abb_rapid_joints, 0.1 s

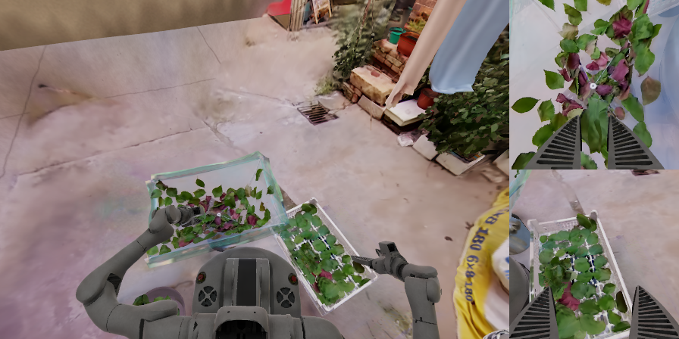R joints -123 -51 69 -119 27 -63 57, 344 -560 584, 56 14 -82, 24 -97 0, 119. L joints 40 72 34 -125 -5 53 -52, 566 266 540, 46 -19 -87, -87 -27 -41, 41. Camera -68 -20 1695, 64 -1 -77, 0 -100 1
T_ROB_R: MoveAbsJ [-122.6,-50.7,68.8,-118.7,27.5,-63.1,57.3], vmax, fine, tool0;
T_ROB_R: g_MoveTo 118.9;
T_ROB_L: MoveAbsJ [40.4,72.2,34.2,-124.8,-5.2,52.7,-52.4], vmax, fine, tool0;
T_ROB_L: g_MoveTo 41.2;

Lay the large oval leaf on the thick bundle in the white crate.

T_ROB_R: g_MoveTo 118.7;
T_ROB_L: MoveAbsJ [49.2,75.0,25.3,-131.3,-15.0,49.7,-47.3], vmax, fine, tool0;
T_ROB_L: g_MoveTo 39.3;
